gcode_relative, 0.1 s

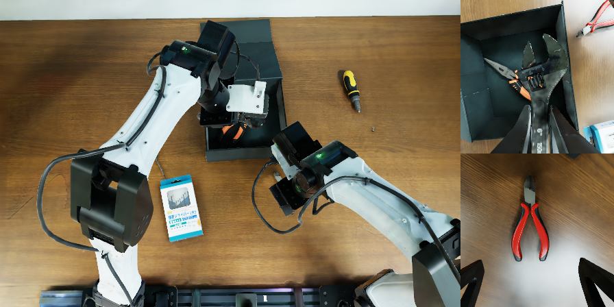R 232 -112 71, 8 3 -100, 50 -87 2, 85. L 379 29 159, 4 -35 -94, -100 7 -7, 16. Camera 23 36 903, 34 0 -94, -1 -100 0

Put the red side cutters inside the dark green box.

T1 G91 G1 X-0.3 Y0.0 Z-0.1 A0.0 B0.0 C0.0 S85.1
T2 G91 G1 X2.9 Y-3.9 Z-23.0 A0.8 B1.3 C-0.8 S0.0
